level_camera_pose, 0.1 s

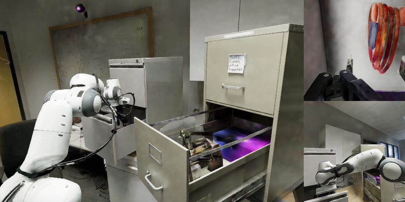R -233 460 1173, 9 99 9, -73 1 68, 65. Camera 674, -1 23 97, 100 4 0
R442615543509599509427501568065

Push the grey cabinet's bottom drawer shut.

R440595541511599511426501568065
